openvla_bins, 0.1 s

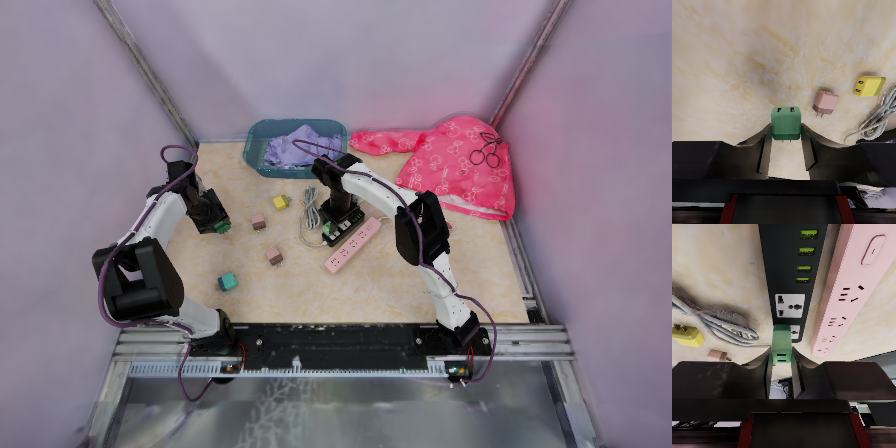R -18 7 902, -3 48 88, 67 66 -34, 27. L -354 1 891, -1 13 99, 85 -52 8, 41. Camera 856, -3 -49 -87

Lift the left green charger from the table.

128 128 128 128 129 128 34 130 128 126 129 130 130 77
